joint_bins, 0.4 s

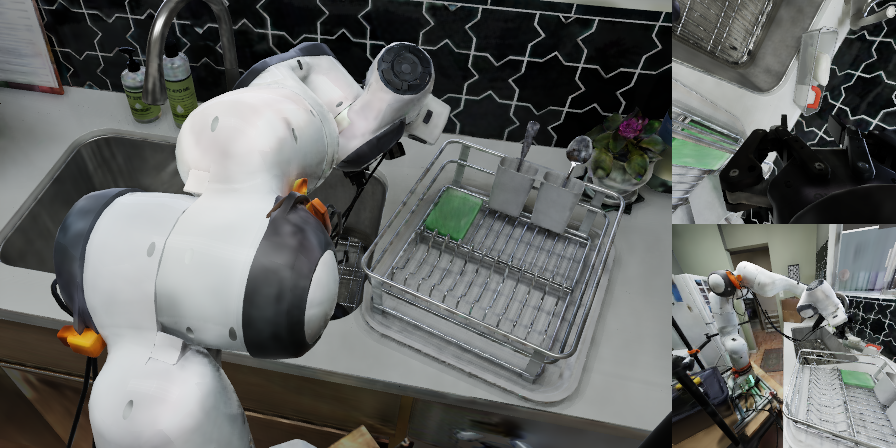R joints -2 5 -49 -119 40 156 21, 525 451 189, 32 54 -78, 13 79 60, 58. Camera 1 -210 848, 37 57 -73, 84 -55 0

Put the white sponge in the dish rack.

130 150 134 149 119 117 132 168
